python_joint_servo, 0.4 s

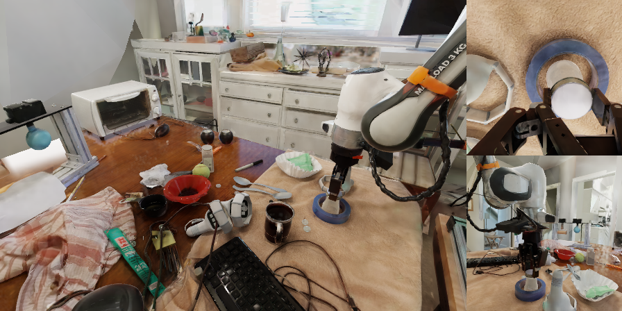R joints -12 1 0 -155 -2 157 -10, 401 -82 75, -1 -1 -100, 0 100 -1, 43. Camera 362 531 528, 46 -72 -51, -85 -53 -1
arm.servo_j([-0.211, 0.024, 0.005, -2.699, -0.040, 2.732, -0.173])
arm.gripper.move(0.043)

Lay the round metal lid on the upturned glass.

arm.servo_j([-0.212, 0.029, 0.004, -2.714, -0.044, 2.759, -0.170])
arm.gripper.move(0.003)
